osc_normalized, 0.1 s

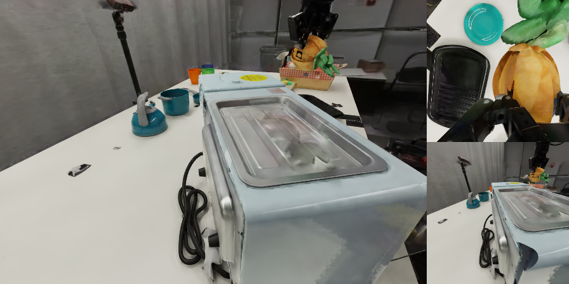R 452 -207 241, 0 -1 -100, 67 74 -1, 41. Camera 408 450 336, 40 -76 -51, -90 -44 -4

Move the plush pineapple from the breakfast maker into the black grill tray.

[-0.005, -0.068, -0.040, -0.004, -0.001, -0.015, 0.93]
